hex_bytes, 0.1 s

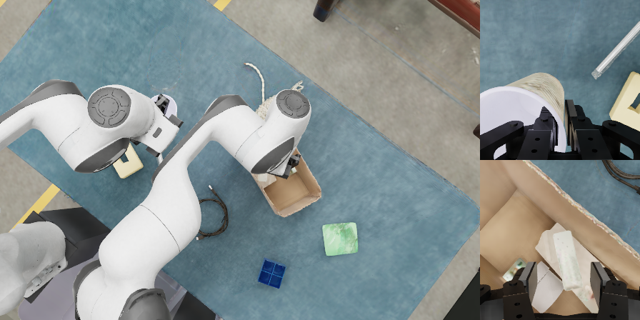R 76 1162 70, -9 95 -30, -95 1 30, 44. L -198 1048 162, 5 100 8, -60 9 -80, 7. Camera 1307, 0 100 7, 100 0 0

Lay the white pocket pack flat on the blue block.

7DB80D8628008008007AB800800800800800800EAF
